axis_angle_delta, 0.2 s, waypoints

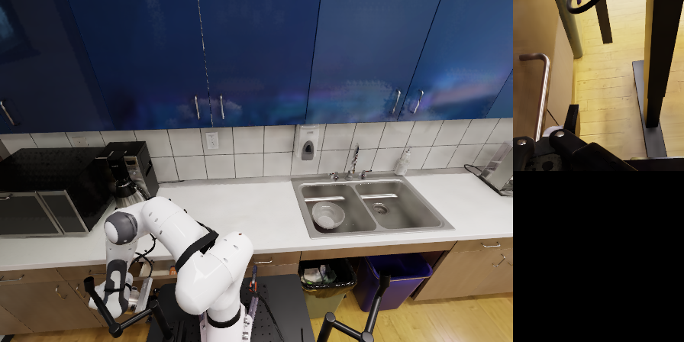R 180 270 53, 8 -81 -58, -99 0 -14, 87. Camera -404 -76 1219, 82 -7 -57, -8 -100 0

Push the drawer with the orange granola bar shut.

position: 0.2 0.2 -0.5; rotation: -0.16 -0.89 0.43 0.6; gripper: 8.7
